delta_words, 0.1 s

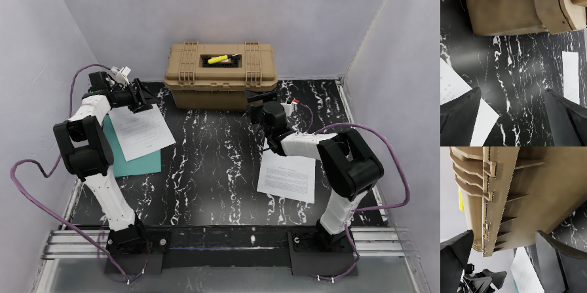R 102 676 602, -14 18 97, 20 97 -15, 71. L -276 704 618, 69 43 59, 65 -73 -22, 70. Camera 846, -1 86 51, 100 2 0

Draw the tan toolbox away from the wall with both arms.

R left 11 up 4 away 7 tipaway 3 cw 3 tipleft 4 open 1 L left 5 up 22 away 45 tipnear 2 ccw 3 tipright 15 open 1
